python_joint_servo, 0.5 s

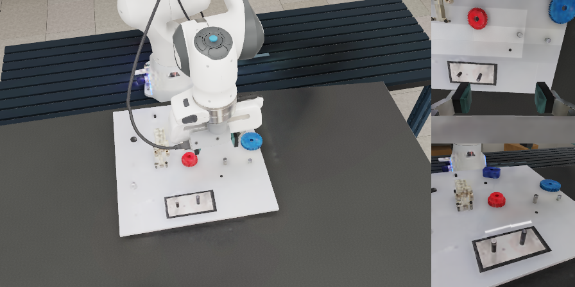R joints 5 -12 -3 -143 -1 131 50, 450 17 155, 1 0 -100, 3 100 0, 72. Camera 1055 -143 985, -59 15 -80, 27 96 -1
arm.servo_j([0.083, -0.210, -0.046, -2.490, -0.014, 2.290, 0.866])
arm.gripper.move(0.072)

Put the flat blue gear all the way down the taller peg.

arm.servo_j([0.101, -0.198, 0.016, -2.556, 0.010, 2.366, 1.049])
